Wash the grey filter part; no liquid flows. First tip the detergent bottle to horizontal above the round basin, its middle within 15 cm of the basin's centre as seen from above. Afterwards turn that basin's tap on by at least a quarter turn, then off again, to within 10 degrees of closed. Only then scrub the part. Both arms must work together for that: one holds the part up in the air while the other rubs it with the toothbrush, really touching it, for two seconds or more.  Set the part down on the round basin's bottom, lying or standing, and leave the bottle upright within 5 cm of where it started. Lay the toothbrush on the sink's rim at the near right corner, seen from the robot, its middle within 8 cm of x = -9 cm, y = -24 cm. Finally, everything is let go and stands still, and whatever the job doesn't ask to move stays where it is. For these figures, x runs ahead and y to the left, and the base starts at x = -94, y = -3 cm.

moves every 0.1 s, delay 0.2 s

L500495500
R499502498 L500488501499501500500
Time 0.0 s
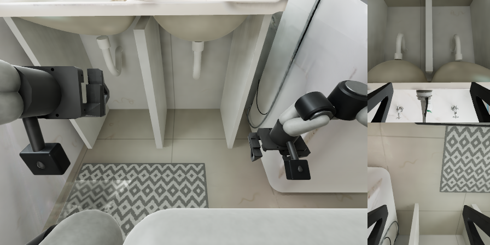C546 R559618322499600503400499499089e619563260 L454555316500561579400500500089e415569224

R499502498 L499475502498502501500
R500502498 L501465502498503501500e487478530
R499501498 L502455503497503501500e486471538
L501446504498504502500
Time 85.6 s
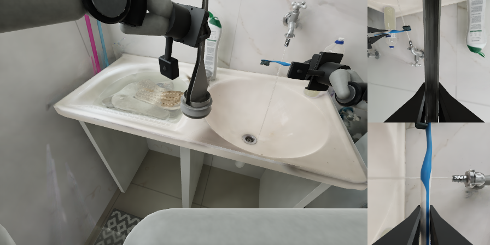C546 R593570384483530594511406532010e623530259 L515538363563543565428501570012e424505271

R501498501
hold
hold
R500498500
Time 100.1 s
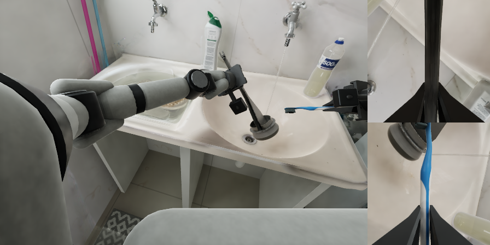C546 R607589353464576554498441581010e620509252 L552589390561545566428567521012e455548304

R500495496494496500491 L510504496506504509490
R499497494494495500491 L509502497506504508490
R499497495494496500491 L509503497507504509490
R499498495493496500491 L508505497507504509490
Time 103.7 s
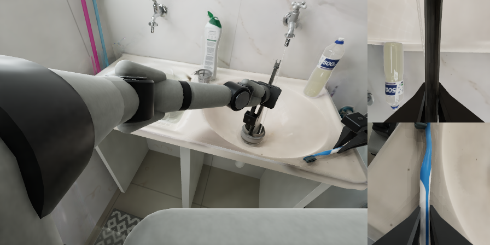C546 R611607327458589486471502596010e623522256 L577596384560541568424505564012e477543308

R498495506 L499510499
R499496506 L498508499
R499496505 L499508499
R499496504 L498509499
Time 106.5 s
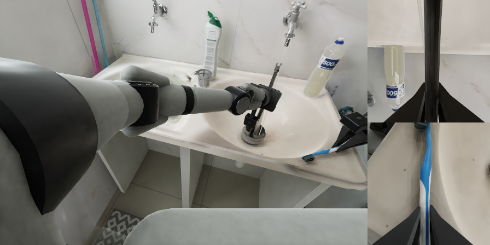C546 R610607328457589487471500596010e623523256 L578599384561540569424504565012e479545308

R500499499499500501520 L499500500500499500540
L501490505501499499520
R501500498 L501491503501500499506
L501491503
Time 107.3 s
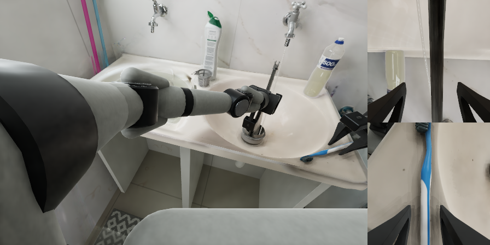C546 R610607328457589487471500596034e623523256 L578601383560541568424504565058e478546308

R500491500 L495495494500500500506
R500487500 L492495493500499500506
R501485499 L491496492500499501506
R499486499 L491496493
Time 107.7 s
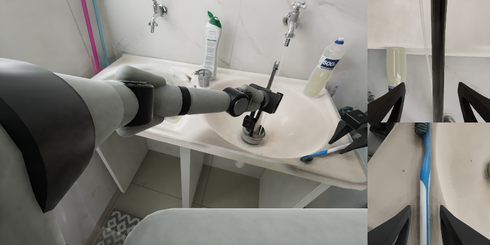C546 R610606328456589487472500596034e623522256 L577599381561541568424504565062e476545308

R498487499 L491495494500500501505
R497488498 L492496493
R498490498 L493499495
R498491499 L494499496
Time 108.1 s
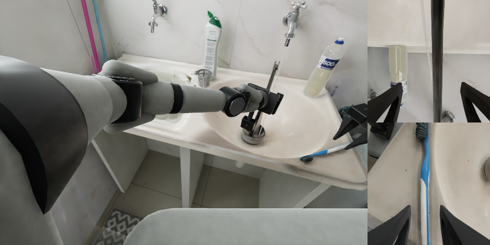C546 R611601328456589488472500596034e623519256 L574597378561541568424504565067e472543308

R498491499 L495498495
R498490499 L495497495
R498493499 L496498496
R498494498 L496499497500499500507
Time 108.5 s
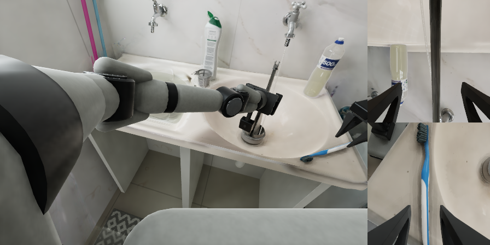C546 R611598328456589488472500596034e622517255 L572596376561541568424504565068e469541307

R497493498 L496499496500499500507
R498492499 L496499495
R498492499 L495499496
R498494499 L496499498
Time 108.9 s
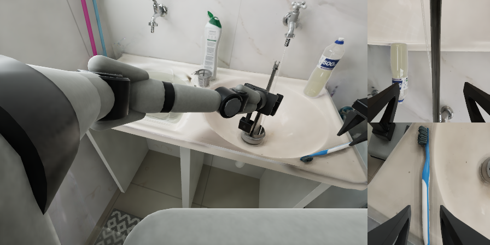C546 R611596328456589487472500596034e622516255 L571595375560541568424504565074e467540307

R498493499 L496500497
R497493498 L496499496
R497493498 L497499496
R498493499 L496499497
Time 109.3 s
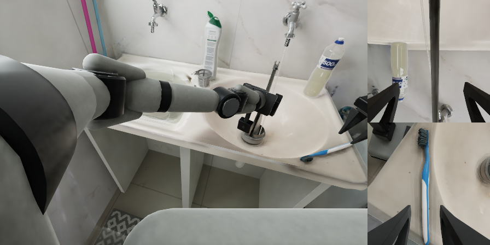C546 R611595328456589488472500596034e622515255 L570594374560541568424504565074e466540307

R498493499 L496499496
R498495499 L497500497
R498494499 L496499498500499500506
R498494499 L496499497500500500506
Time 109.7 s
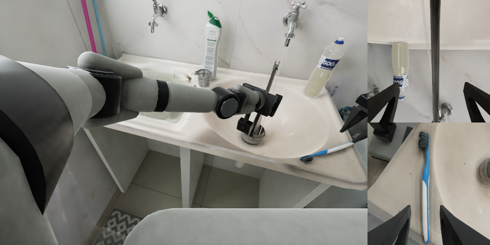C546 R611593328456589487472500596034e621514254 L569594373560541568424504565074e464539306

R498494498 L497499496
R498496498 L498500497
R498497499 L499501497
R497497499 L499501498
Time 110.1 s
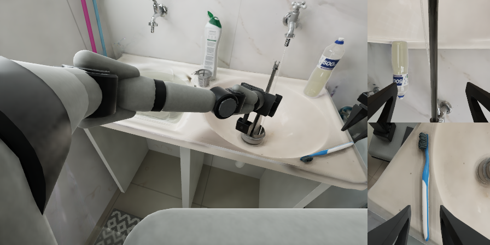C546 R611592328456589488472500596034e621513254 L568593372560541568424504565079e463538306

R497497499
R498498499
hold
hold
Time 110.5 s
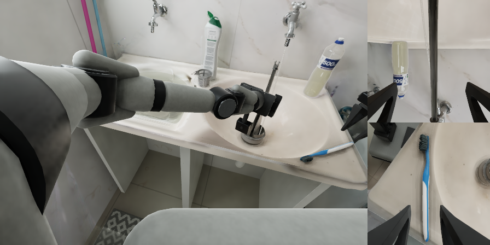C546 R610591328456589487471500596034e621513254 L568593372560541568424504565079e463538306

hold
hold
hold
hold
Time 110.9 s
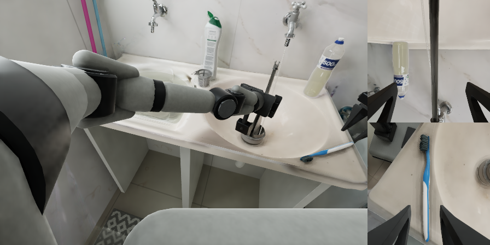C546 R610591328456589487471500596034e621513254 L568593372561541568424504565079e463538306

hold
hold
hold
hold
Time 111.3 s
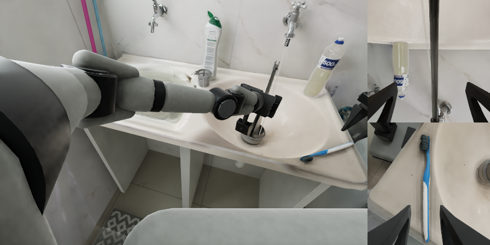C546 R610591328456589487471500596034e621513254 L568593372561541568424504565079e463538306

hold
hold
hold
hold
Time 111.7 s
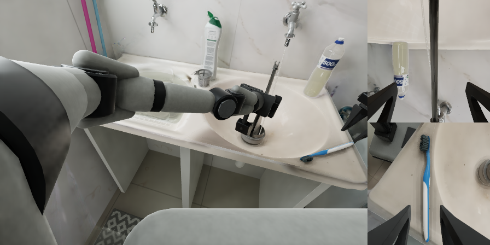C546 R610591328456589487471500596034e621513254 L568593372560541568424504565079e463538306

done
